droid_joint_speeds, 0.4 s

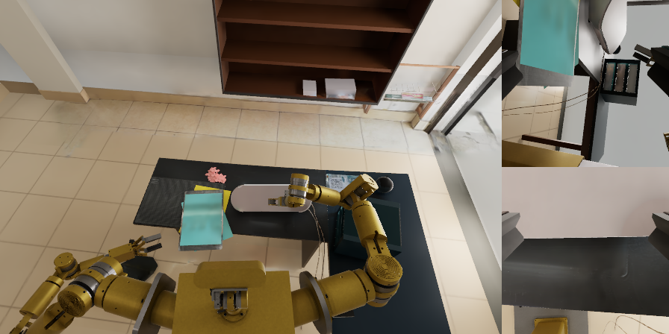R joints -19 70 35 -108 50 122 81, 443 -219 163, 43 -2 -90, -4 -100 0, 91. L joints 128 52 -107 -101 -127 52 13, 284 373 109, 43 -87 -25, 11 -23 97, 90. Camera -137 -40 1335, 56 -1 -83, -2 -100 0

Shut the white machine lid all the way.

done
